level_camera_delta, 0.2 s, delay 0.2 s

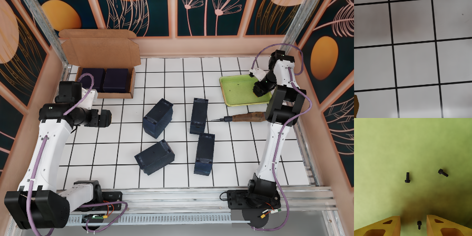R 402 924 667, -9 99 11, 83 2 56, 19. L -314 752 429, 3 89 45, 100 0 -7, 91. Camera 939, 0 87 49, 100 0 0

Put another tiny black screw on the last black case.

R502510496497499500481 L500500500500500500501
